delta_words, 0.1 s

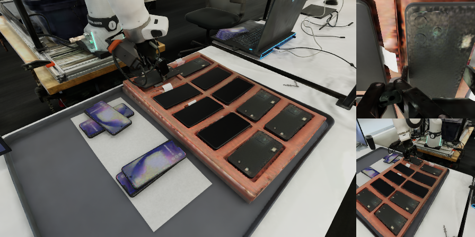R -66 402 651, 24 95 21, -65 0 76, 75. Camera 466, 1 69 72, 100 -2 0

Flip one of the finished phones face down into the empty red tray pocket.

R right 1 down 13 near 3 tipnear 1 tipleft 1 close 31
